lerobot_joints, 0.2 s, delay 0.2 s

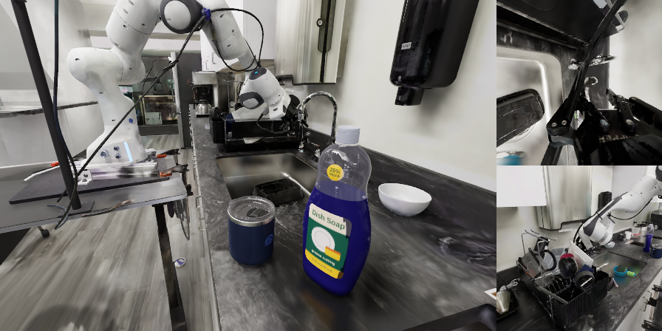R joints -47 48 43 -115 24 198 41, 737 -128 272, 72 8 -69, 70 -15 70, 54. Camera 89 -971 464, 39 86 -33, 91 -41 0
{"j1.pos": -47.5, "j2.pos": 48.3, "j3.pos": 43.3, "j4.pos": -114.9, "j5.pos": 24.5, "j6.pos": 197.9, "j7.pos": 41.4, "grip.pos": 61}

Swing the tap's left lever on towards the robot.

{"j1.pos": -44.3, "j2.pos": 49.9, "j3.pos": 40.9, "j4.pos": -112.1, "j5.pos": 26.5, "j6.pos": 197.0, "j7.pos": 42.0, "grip.pos": 61}
